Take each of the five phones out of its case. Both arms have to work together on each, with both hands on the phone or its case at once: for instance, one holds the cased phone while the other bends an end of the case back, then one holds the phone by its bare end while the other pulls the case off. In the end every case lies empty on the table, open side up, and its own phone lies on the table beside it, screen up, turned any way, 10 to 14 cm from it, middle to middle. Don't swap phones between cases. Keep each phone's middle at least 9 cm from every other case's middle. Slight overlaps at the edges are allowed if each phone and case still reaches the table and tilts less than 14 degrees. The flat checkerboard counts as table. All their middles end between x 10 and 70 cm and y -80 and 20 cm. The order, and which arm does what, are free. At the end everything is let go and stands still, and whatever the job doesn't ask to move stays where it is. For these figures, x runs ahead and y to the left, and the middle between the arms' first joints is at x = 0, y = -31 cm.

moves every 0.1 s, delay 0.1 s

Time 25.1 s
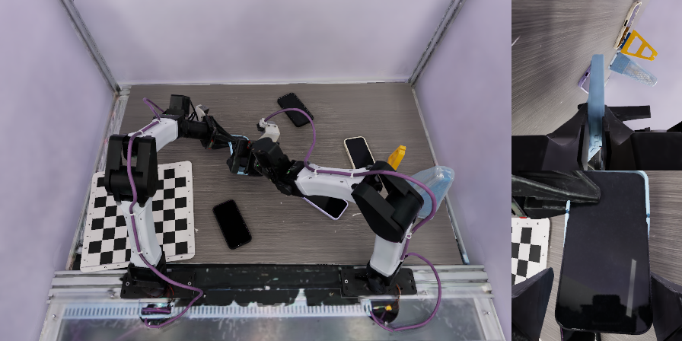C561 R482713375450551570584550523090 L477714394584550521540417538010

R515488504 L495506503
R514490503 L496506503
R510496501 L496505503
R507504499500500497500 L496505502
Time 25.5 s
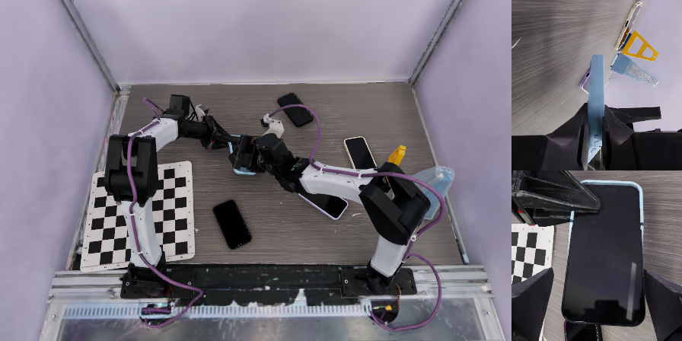C561 R485707377450548572583552523090 L477715394583551521541417538010

R504511498499500496500 L497504502
R504512498499500496500 L498503501
R503511498499500496500 L500502500
R503511498499500497500
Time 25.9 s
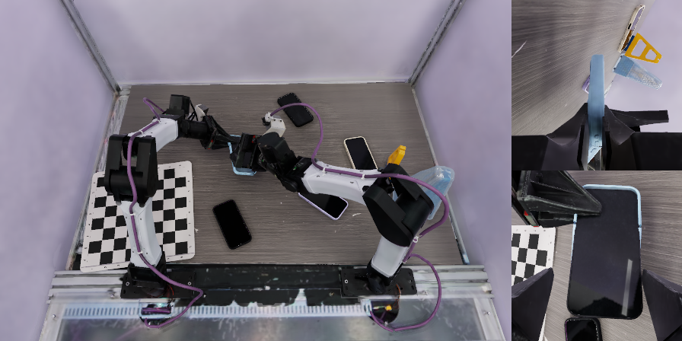C561 R485708377450548572583551524090 L476715395582552522542417537010

R502509499
R501508499
R500506500
R500505500
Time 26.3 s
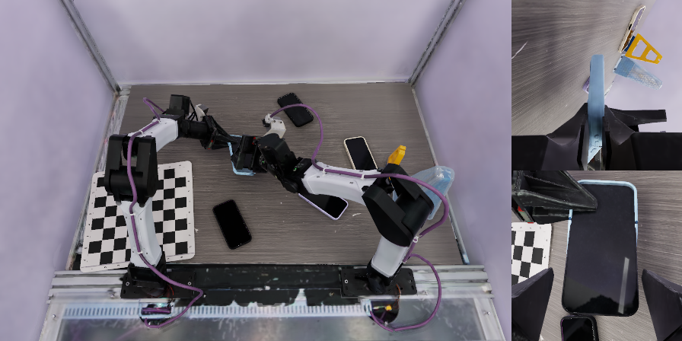C561 R486709376450549572584550524090 L476716395582552522542417537010

R500505500
R500505500
R500504500
R500504500 L501498500
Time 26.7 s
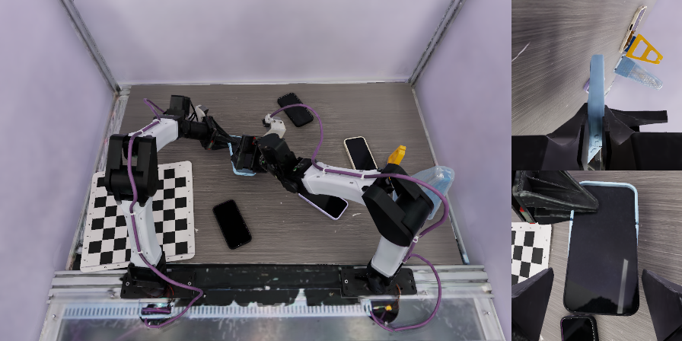C561 R486709376451549572584550524090 L476716395582552522543417537010

R500503500 L501498500
L501498500
L501498500
L501498500
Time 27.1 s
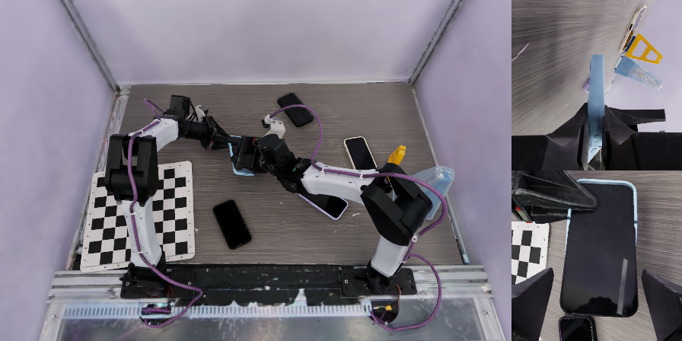C561 R486710376451550571584549523090 L476716395583552522542417537010

hold
hold
hold
hold
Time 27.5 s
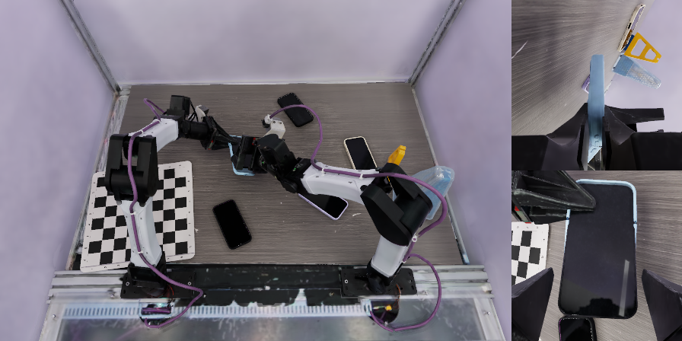C561 R486710376451550572584549523090 L476716395583551521542417538010

R500501500499502499500
R501502500498503499500
R502502500498503499468
R501501500497502500468
R501499501498502501476
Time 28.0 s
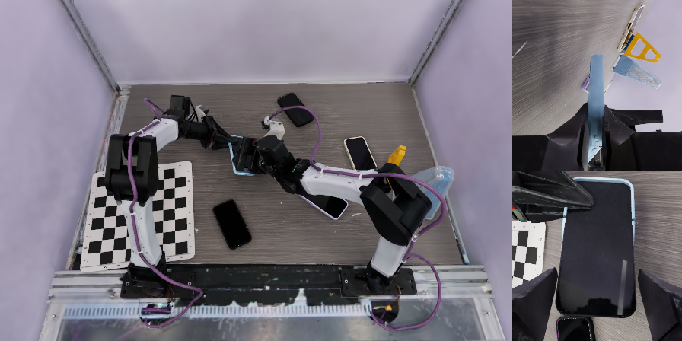C561 R486711376453551572585548522077 L476716395583551521542417538010

R500498501498502501486
R500499501498502501486
R501499501498502501486
R495500508 L494500507
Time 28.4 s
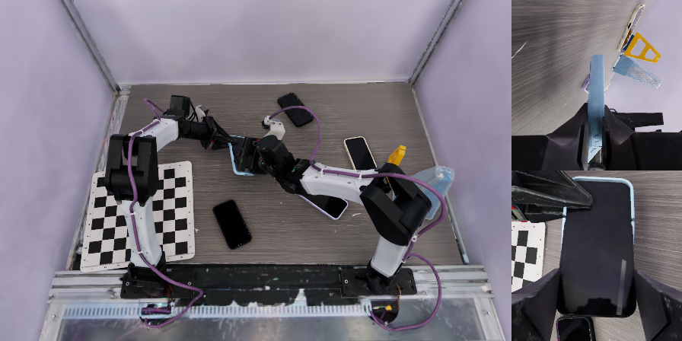C561 R486711376453551572585548522072 L477716395583551521541417538010

R490501515500501501490 L489501515
R483503525 L482502525502500501491
R479503532503500502490 L477502531503500501491
R476505535503498502490 L474503534504500501491
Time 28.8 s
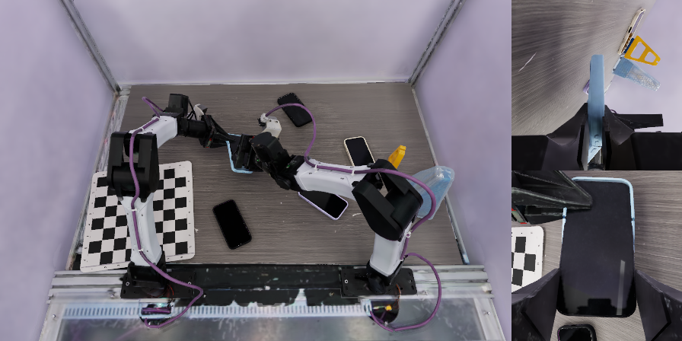C561 R483713380455552572586547520072 L474718399583551521541417538010

R476506534504498503490 L473504533504499501491
R482504526503497503490 L479502525504499501491
R486505521503497503490 L482503520504499502491
R489504518503498503490 L486502517503500502491
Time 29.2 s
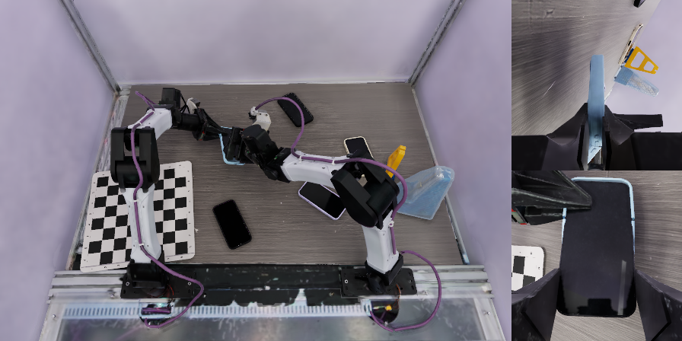C561 R476716389454551573586547521072 L467721407583551523541417537010

R489504518503498502490 L486502518504500501491
R489505516503497502490 L487503516504500501491
R493503511502497502490 L490501510503500501491
R495502509503498502490 L492500508503500501491
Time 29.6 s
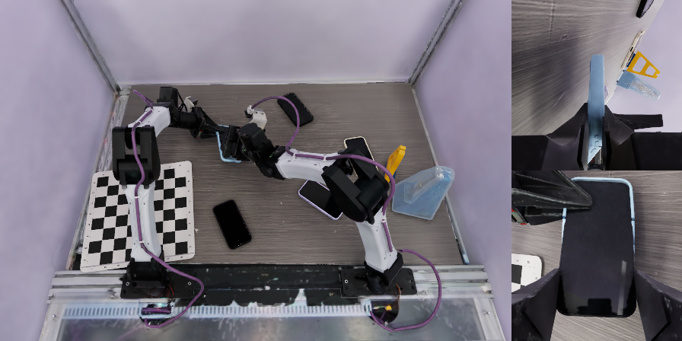C561 R473720393454550573585548521072 L464725411583551523542417537010

R496501508503498502490 L494499508503500501491
R496503508503497502490 L493500508503499501491
R496504508503497502490 L493502508503499501491
R496504508503497502490 L493502507503499501491
